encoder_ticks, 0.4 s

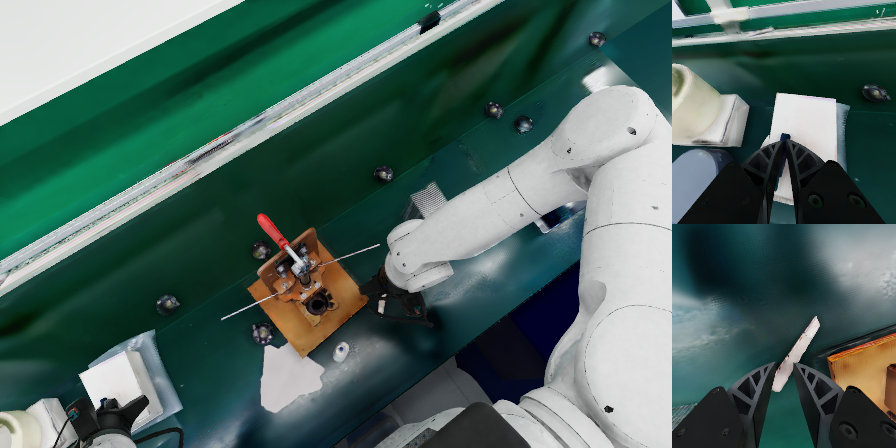R joints -10 -37 -47 -114 -37 3 41, 261 -192 14, 7 8 -99, 22 97 9, 21. L joints 119 -47 -92 -118 -61 45 36, 354 368 86, 55 17 -81, 12 -98 -13, 12. Camera 148 12 975, 28 -19 -94, -57 -82 0
1934,1627,1515,753,1629,2084,2517,21,3398,1515,996,705,1356,2564,2456,12

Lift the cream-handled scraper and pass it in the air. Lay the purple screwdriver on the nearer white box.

1934,1627,1515,753,1629,2084,2517,0,3402,1516,987,695,1350,2574,2461,36
